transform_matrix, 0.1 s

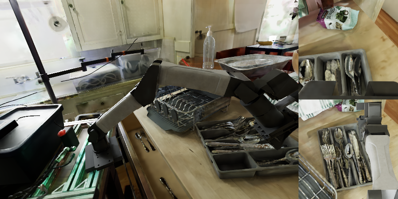R 516 -344 75, 59 -35 -72, -51 -86 0, 12. Camera 51 -532 444, 30 85 -43, 92 -38 -11
matrix: 0.626 -0.505 0.594 0.516 -0.365 -0.863 -0.349 -0.344 0.689 0.002 -0.725 0.075; gripper: 0.012

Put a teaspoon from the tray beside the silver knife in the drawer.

matrix: 0.644 -0.350 0.681 0.522 -0.241 -0.937 -0.255 -0.360 0.727 0.000 -0.687 0.070
